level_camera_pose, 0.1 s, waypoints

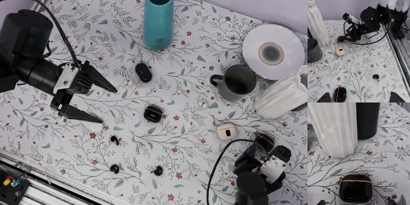R 304 704 54, 51 42 75, 83 0 -56, 67. L -100 500 138, 86 37 -35, -38 -1 -93, 66. Camera 757, 0 96 27, 100 0 0
R576676264551542575583500444067 L475625284586537465462499407066

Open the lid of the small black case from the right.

R578679267550542576583501444068 L475625284585538464462500408066
